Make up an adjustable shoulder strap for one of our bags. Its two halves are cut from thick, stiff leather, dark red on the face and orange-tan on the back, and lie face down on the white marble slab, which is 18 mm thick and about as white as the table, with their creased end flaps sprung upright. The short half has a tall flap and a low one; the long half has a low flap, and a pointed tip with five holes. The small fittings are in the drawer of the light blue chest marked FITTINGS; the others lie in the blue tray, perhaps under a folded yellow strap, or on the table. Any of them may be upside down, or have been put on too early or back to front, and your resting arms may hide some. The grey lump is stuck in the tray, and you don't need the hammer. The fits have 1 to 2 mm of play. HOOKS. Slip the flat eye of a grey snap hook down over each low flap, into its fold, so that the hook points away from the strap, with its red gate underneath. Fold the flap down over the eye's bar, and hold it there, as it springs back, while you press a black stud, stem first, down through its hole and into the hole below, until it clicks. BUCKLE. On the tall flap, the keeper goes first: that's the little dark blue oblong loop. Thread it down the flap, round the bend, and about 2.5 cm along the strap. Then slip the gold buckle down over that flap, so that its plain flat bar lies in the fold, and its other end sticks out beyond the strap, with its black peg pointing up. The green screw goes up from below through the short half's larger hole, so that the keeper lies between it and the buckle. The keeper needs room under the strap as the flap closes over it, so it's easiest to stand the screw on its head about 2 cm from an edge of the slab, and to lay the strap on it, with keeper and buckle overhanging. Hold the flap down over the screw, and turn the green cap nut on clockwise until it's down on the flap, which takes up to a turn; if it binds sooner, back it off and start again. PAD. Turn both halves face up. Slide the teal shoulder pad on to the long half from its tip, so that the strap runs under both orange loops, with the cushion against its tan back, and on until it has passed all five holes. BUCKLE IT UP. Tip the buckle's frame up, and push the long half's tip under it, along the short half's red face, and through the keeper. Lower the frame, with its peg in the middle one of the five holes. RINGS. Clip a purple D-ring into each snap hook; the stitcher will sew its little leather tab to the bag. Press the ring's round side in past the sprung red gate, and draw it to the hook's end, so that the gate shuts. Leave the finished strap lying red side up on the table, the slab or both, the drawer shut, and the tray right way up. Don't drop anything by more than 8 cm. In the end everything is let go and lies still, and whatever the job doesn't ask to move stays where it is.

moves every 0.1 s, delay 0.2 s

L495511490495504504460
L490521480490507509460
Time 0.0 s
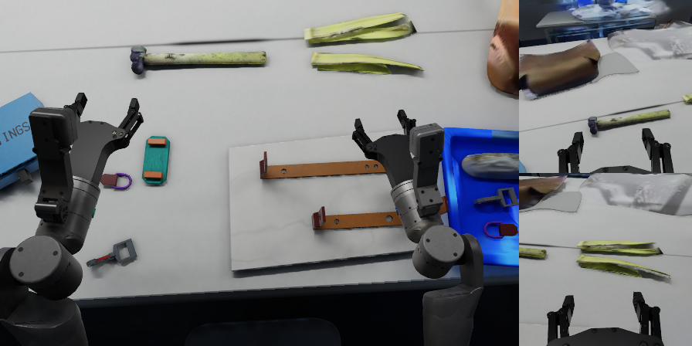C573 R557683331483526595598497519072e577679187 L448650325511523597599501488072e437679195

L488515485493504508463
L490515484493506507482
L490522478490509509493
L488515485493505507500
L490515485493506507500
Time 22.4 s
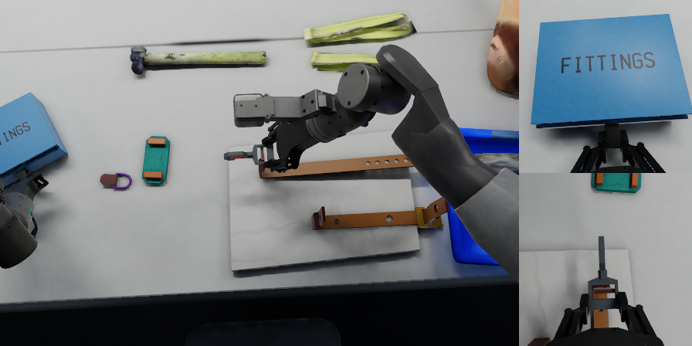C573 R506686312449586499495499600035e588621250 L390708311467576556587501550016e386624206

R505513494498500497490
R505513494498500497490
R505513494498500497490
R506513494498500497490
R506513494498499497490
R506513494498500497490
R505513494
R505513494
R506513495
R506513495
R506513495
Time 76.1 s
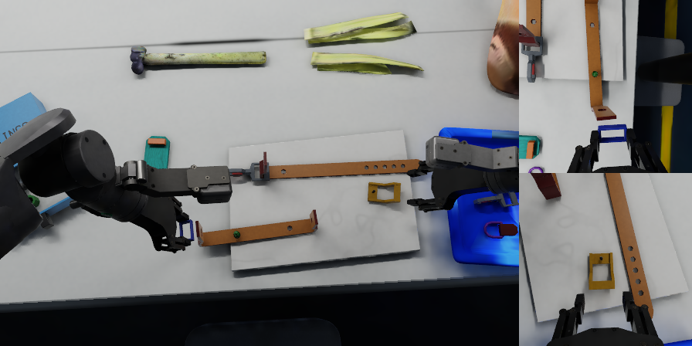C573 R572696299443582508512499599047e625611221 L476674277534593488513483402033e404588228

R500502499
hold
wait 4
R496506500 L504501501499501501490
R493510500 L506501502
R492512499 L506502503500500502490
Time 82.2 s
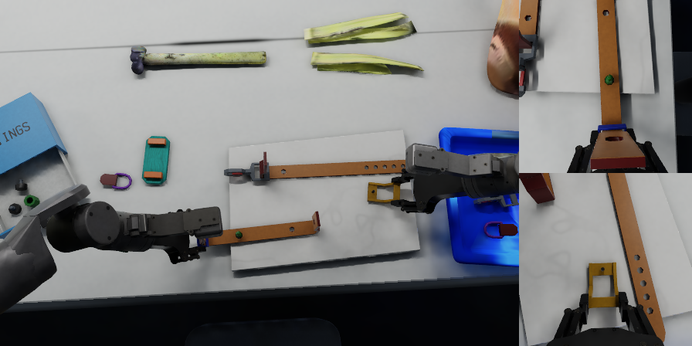C573 R567704299442581508512499599036e623614224 L478704279553585507511501401033e396608224

L499507500501499482490
L499506500501499482490
L499505500501500482490
L499506500501499482490e500525494
L499506500500499485490e501524496
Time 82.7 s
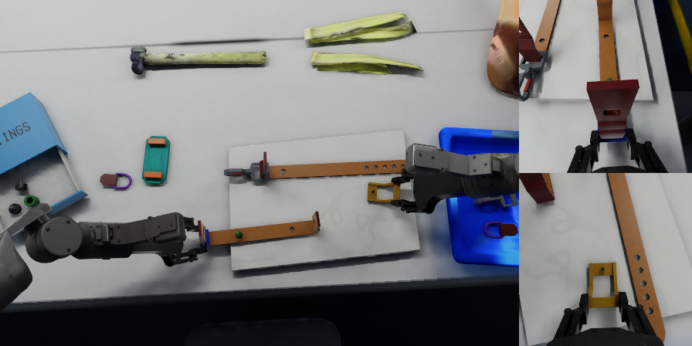C573 R567704299442581508512499599036e623614224 L479706279578562509511500401033e392616218

L499505499500499488490
L501503501501500489490
L501503500500500489490
L501503500500500489490
L501503500501500489490
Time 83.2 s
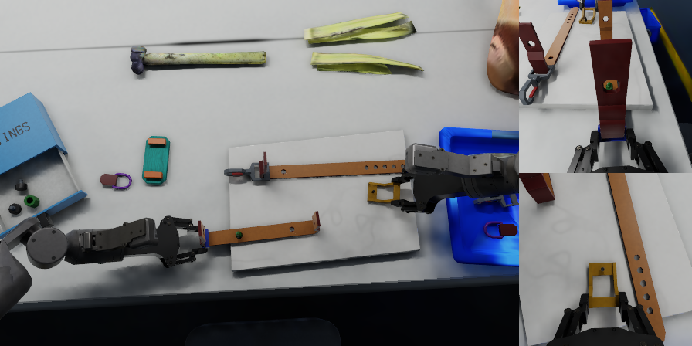C573 R567704299442581508512499599036e623614224 L479707279591540511512500401033e393626217

L502503500501500490490
L502504500500500490490
L501503500500500494490
L500503499
hold
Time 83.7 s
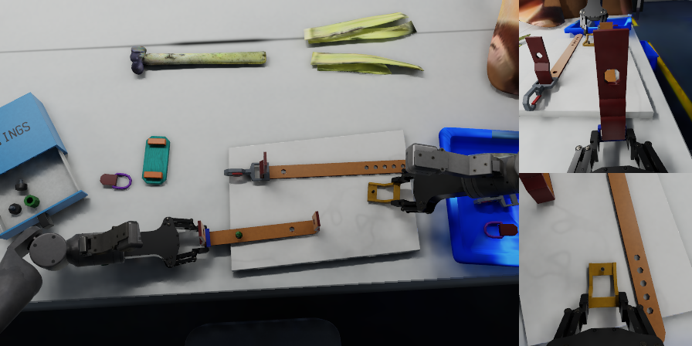C573 R567704299442581508512499599036e623614224 L480707279597522511512499401033e396634219

hold
L502500500
L504498500
L507498500
L508499501
L507499501
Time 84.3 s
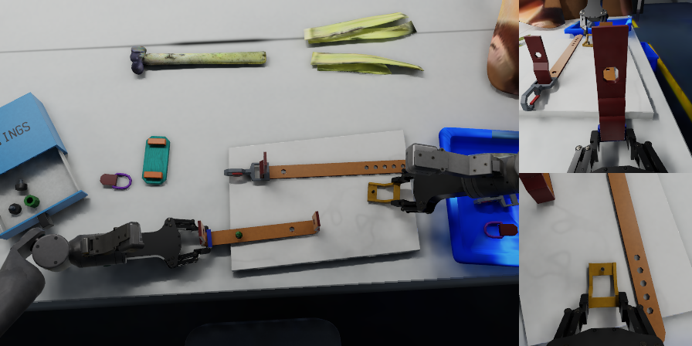C573 R567704299442581508512499599036e623614224 L481707279597521512512499401033e397635219

L508499500
L508499501
L508499500
L505499500
L502500500
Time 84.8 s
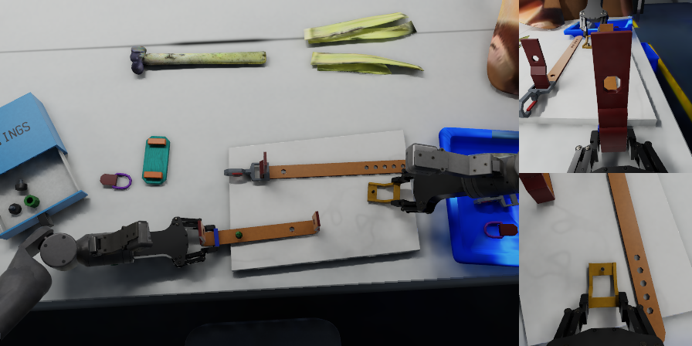C573 R567704299442581508512499599036e623614224 L484707279597521512512499401033e398635220

hold
hold
hold
L501500500501501500514
L500499500501501500511
L500499500500501501508
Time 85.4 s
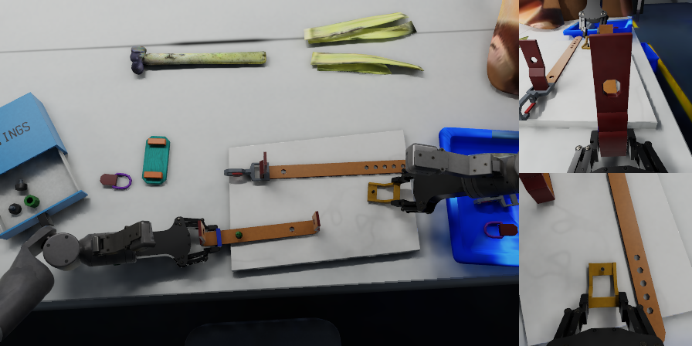C573 R567704299442581508512499599036e623614224 L485707279597521511512499401034e398635220

hold
hold
hold
hold
hold
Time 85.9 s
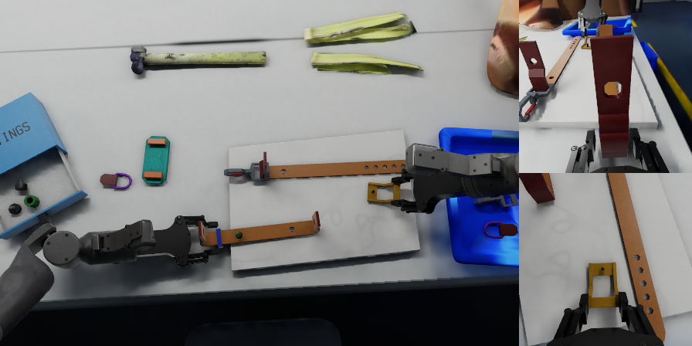C573 R567704299442581508512499599036e623614224 L485707280597522511511499401043e398635220

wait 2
R500485500 L489498500
R500471500 L478495499
R494462502 L474495501
R489462500502499500490 L477495501
R488467499 L482495501
R486469499502498500490 L479496506499498504489
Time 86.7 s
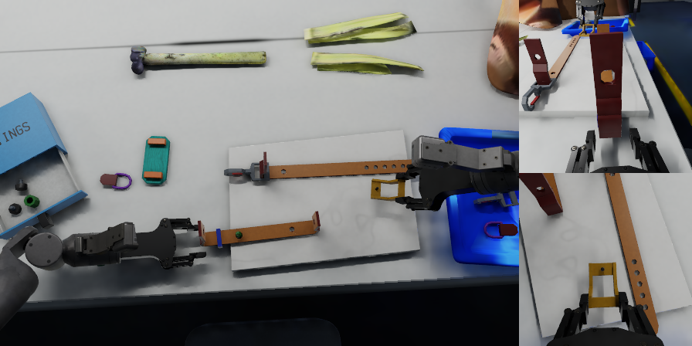C573 R565694298442581507513500599036e625611222 L478705278597522510510499401043e395633218

R482469498 L475497509497497509489
R479467498502498500490 L472496510497497511492
R486479499 L483496507499499507500
R482482497502498501490 L483497507498499507500
R475482495502498500490 L477498507496498510500
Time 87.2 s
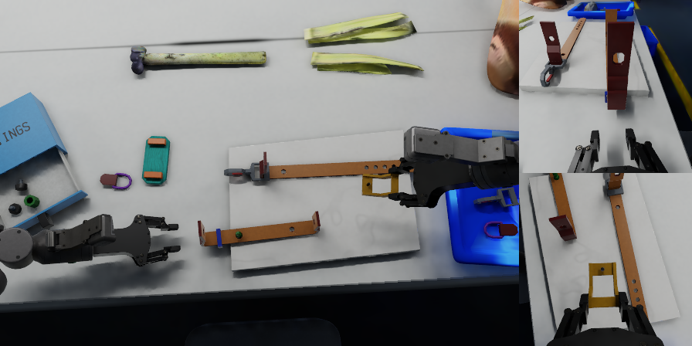C573 R558679297443581508510498599036e626606220 L466704280594533512513496401033e391627214

R468477495503497500490 L471496510497497511500e491489490
R479485497 L483496507499498506500e495496493
R477492496502498501490 L485495507499498506500
R470495494502498500490 L479498506497498510500
R462494491502496500490 L472495510497497511500
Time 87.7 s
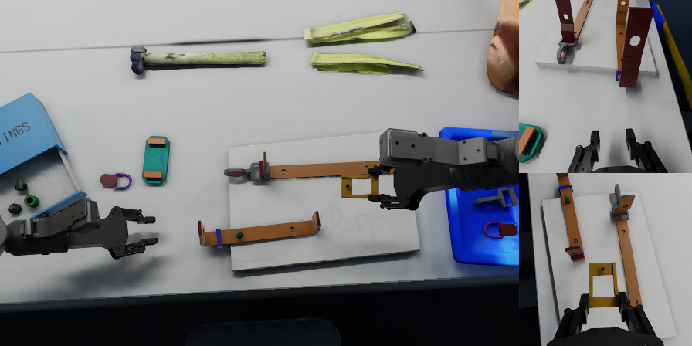C573 R547672294442581508507495600036e626605221 L456703283587548512517493402033e388623212

R475495495 L483496507498498506500
R476497495501498500490e496506507 L483497507498498507500
R469499494502498500490e494507510 L476499508497497510500
R461500490502496501490 L472496511498497511500
R475500493 L482497507499498507500
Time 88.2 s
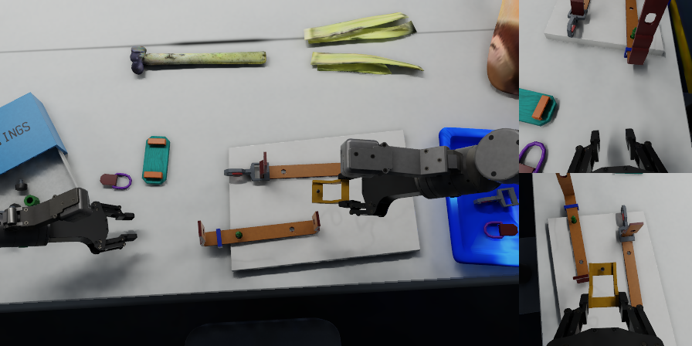C573 R531670291442581509504491600036e623605225 L444703286577563511523490403033e387618210

R476500494501498500490 L482496507499497507500
R469500494502498500490 L476498507498497510500
R461499490502496500490 L473496510498497511500
R475499494 L483497507498497506500
R475500494501498500490 L483497507499497506500
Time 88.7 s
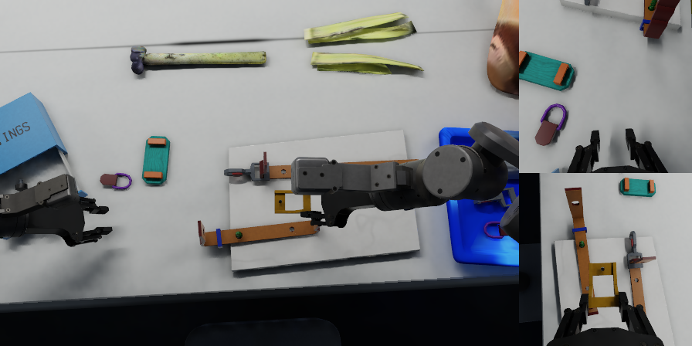C573 R518670287441581509500489599036e619607230 L433702288566574512528490405033e386614210

R470500494502498500490 L477498507498497510500
R462500489502496501490e483510517 L472496510498496512500
R475500493e489509511 L484496508499498507500
R475499493501498500490 L484497507499498506500
R469498494502498500490 L476498508498497509500
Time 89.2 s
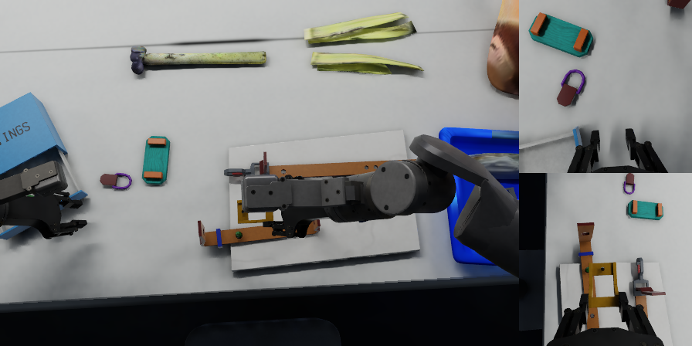C573 R504670284441580509496486599036e612609237 L422701291553584512535491407033e387612210

R461497491502496500490 L472496510498495511500
R476499494 L483497507499497507500
R477499495501498500490 L481497508499497508500
R475500495502498500490 L474498508498496511500
R472500492502497501490e482510511 L474496510499496511500
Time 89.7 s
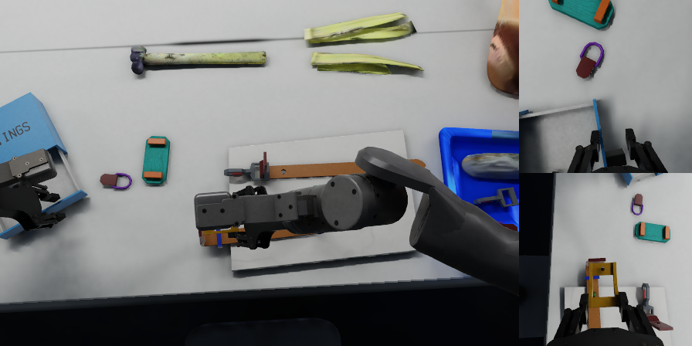C573 R491670280441580509493484598036e604610243 L412700294540591511541493409033e388609212

R484500496e489509506 L486497506500498506500
R494501499 L489498505500498505500
L487499505499498506500
L487498506499498505500
L489498504500499504500
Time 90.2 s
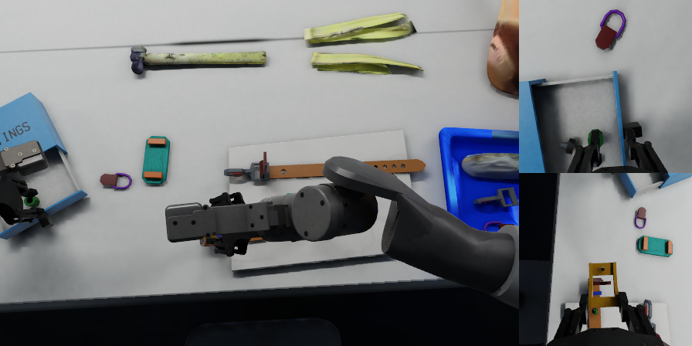C573 R483670278440580509490482598036e599613246 L402700296526596510546497411033e389607215

L490499503500499504500
L492499503500498503500
L493499504500498503500
L492499504500499503500
L493499504500499503500
